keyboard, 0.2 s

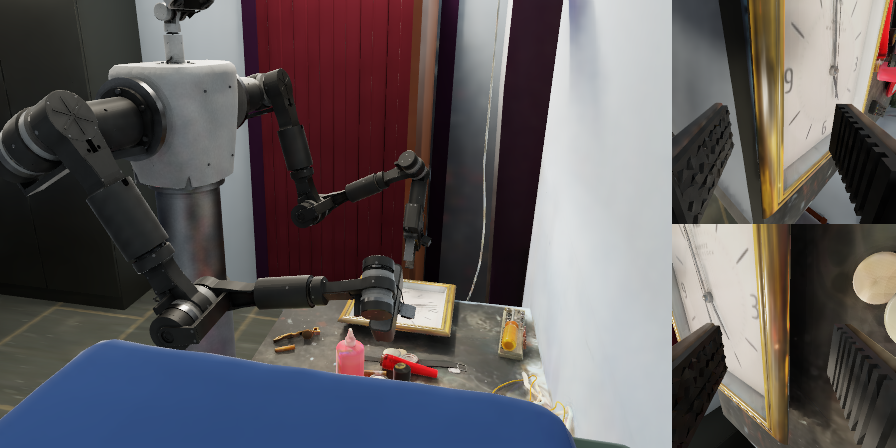R 124 606 1040, 17 75 64, -22 66 -72, 45. L 203 600 1351, -18 68 -71, -18 -73 -66, 46. Camera 685, 0 34 94, 100 0 0

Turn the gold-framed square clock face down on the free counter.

R> a1 f2 s1 x2 L> x2
